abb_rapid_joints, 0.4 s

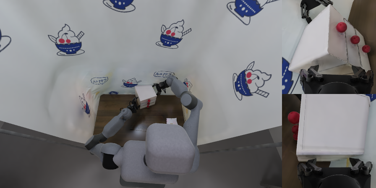R joints 37 78 -120 46 64 23 -48, 676 -56 171, 10 45 -89, 87 39 30, 89. L joints 46 -52 6 -109 25 35 29, 544 98 166, 74 -36 -57, -67 -31 -67, 89. Camera -10 60 1362, 47 2 -88, 6 -100 2
T_ROB_R: MoveAbsJ [37.4,77.8,-120.3,45.6,64.2,23.0,-48.0], vmax, fine, tool0;
T_ROB_R: g_MoveTo 89.4;
T_ROB_L: MoveAbsJ [45.9,-51.6,6.4,-109.3,24.9,35.2,28.9], vmax, fine, tool0;
T_ROB_L: g_MoveTo 89.4;

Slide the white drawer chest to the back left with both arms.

T_ROB_R: MoveAbsJ [37.1,78.4,-111.7,54.6,63.7,15.2,-43.0], vmax, fine, tool0;
T_ROB_L: MoveAbsJ [55.2,-40.7,-3.3,-116.1,24.1,35.0,32.1], vmax, fine, tool0;
